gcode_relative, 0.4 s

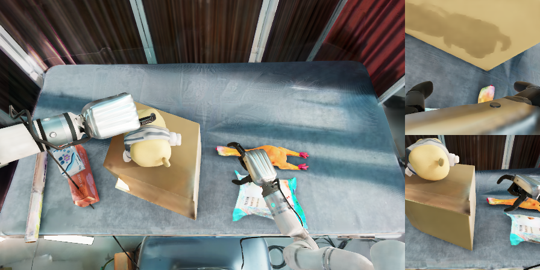R 466 -113 116, 28 71 -64, 86 10 50, 105, tips -1 68 139, -7 160 142, -16 79 91, -33 80 78, -49 79 65. L 503 162 337, 40 2 -92, 30 -95 11, 104, tips -9 66 144, -5 158 149, 11 78 90, 26 80 78, 42 87 67. Camera 180 -25 856, 47 1 -88, -3 -100 -2

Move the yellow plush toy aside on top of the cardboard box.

T2 G91 G1 X8.3 Y-6.8 Z-3.6 A1.7 B-0.9 C-1.3 S104.0
